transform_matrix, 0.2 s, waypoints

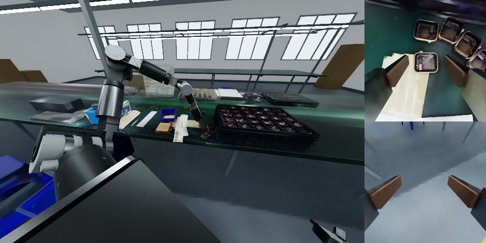R 711 -447 -342, 76 4 -65, 3 -100 -2, 74. L 656 315 31, 29 -32 -90, -74 -67 0, 56. Base. Head 40 33. Camera 114 36 437, 64 54 -55, 64 -77 0
right matrix: 0.646 0.026 0.763 0.711 -0.002 -0.999 0.036 -0.447 0.763 -0.024 -0.646 -0.342; gripper: 0.074
left matrix: 0.606 -0.742 0.289 0.656 -0.668 -0.671 -0.321 0.315 0.432 0.002 -0.902 0.031; gripper: 0.056
base: 0.000 0.000 0.000
head: 0.698 0.575

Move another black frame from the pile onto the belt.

right matrix: 0.647 0.026 0.762 0.711 -0.002 -0.999 0.035 -0.447 0.763 -0.024 -0.646 -0.342
left matrix: 0.605 -0.742 0.290 0.657 -0.669 -0.671 -0.321 0.315 0.432 0.001 -0.902 0.025; gripper: 0.055
head: 0.695 0.574
